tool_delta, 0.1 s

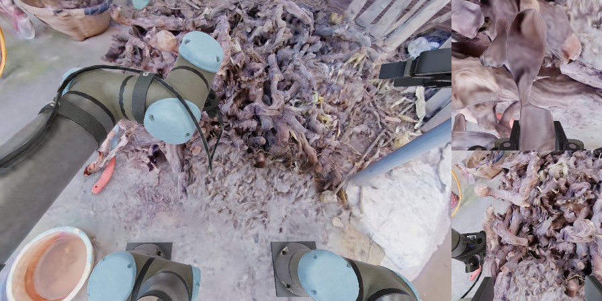R 281 222 256, -59 61 53, 81 49 33, 88. L -162 489 304, -38 92 2, 41 19 -89, 33. Camera 803, 1 89 45, 100 -1 0

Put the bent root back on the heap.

R500500500500500500500 L500500500500500500473
